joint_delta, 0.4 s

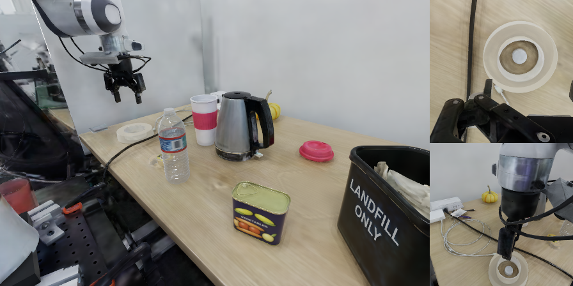R joints 39 12 3 -130 -1 143 12, 399 361 133, 0 0 -100, -49 87 0, 89. Camera 133 -412 336, 59 68 -45, 74 -67 -3

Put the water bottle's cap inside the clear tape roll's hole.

R500504500504499501501501
